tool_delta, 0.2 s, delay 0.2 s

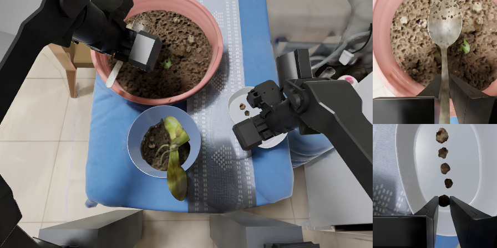R 208 567 161, -3 99 11, 90 -2 44, 11. L -115 439 291, 18 93 33, 92 -3 -40, 7. Camera 632, 3 96 28, 100 -3 0

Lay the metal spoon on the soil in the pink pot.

R485510527500500500514 L522504589497500508493
